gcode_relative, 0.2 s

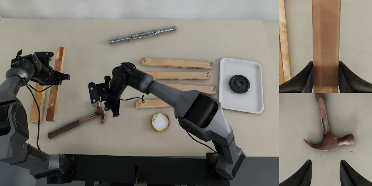R 231 133 103, -17 39 -90, 97 25 -7, 37. L 342 360 80, 16 0 -99, 0 -100 0, 30. Camera 1 4 851, 34 -1 -94, -2 -100 0

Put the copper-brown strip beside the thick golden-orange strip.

T1 G91 G1 X-4.6 Y23.2 Z-5.6 A1.6 B-0.6 C3.8 S35.6
T2 G91 G1 X1.7 Y11.7 Z-4.9 A0.0 B0.0 C0.0 S14.7
